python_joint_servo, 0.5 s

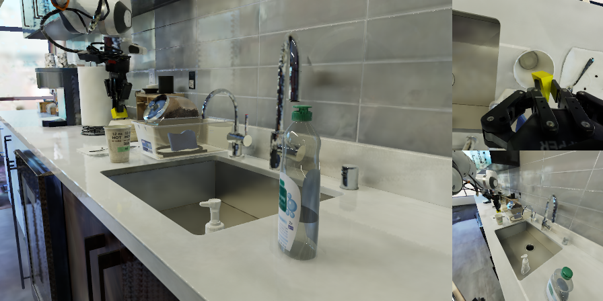R joints 11 36 20 -74 -9 111 45, 664 331 340, 2 9 -100, 26 96 9, 24. Camera -181 -563 431, 85 49 -19, 50 -86 0
arm.servo_j([0.192, 0.621, 0.351, -1.287, -0.151, 1.938, 0.785])
arm.gripper.move(0.024)

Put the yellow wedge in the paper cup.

arm.servo_j([0.245, 0.630, 0.326, -1.251, -0.208, 1.849, 0.804])
arm.gripper.move(0.000)
